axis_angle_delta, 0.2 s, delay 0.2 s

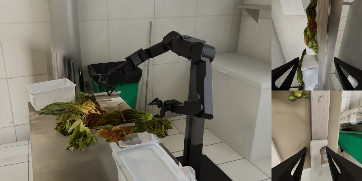R 459 -431 23, 17 -19 -97, -3 -98 19, 55. L 304 92 52, 99 -8 -14, -14 -1 -99, 99. Camera 987 1685 833, -32 -88 -34, -94 34 0

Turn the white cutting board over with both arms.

right position: -1.0 0.9 3.3; rotation: -0.56 -0.40 0.72 2.5; gripper: 5.6
left position: 0.0 0.0 0.0; gripper: 10.0
